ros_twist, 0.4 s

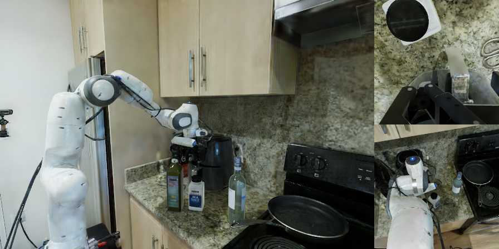R 606 35 201, 6 4 -100, -25 97 2, 70. Camera -33 -740 562, 61 78 -13, 79 -62 -1

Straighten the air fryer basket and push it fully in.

twist: {linear: {x: 0.020, y: 0.011, z: -0.152}, angular: {x: -0.01, y: 0.01, z: 0.00}}
gripper: {position: 0.070}
